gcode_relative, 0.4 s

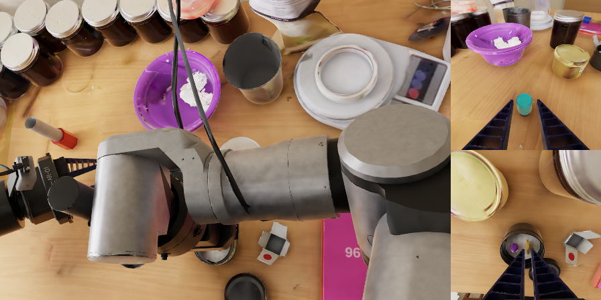R 210 21 43, 0 0 -100, 13 -99 0, 12. L 318 234 35, 46 -81 -37, -87 -50 0, 36. Camera 163 -205 740, 26 30 -92, 9 -95 -28

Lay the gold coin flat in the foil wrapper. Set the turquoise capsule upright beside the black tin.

T1 G91 G1 X0.0 Y0.4 Z-4.9 A0.0 B-0.6 C0.0 S0.0
T2 G91 G1 X1.4 Y-2.2 Z-5.1 A0.2 B0.1 C0.0 S0.0
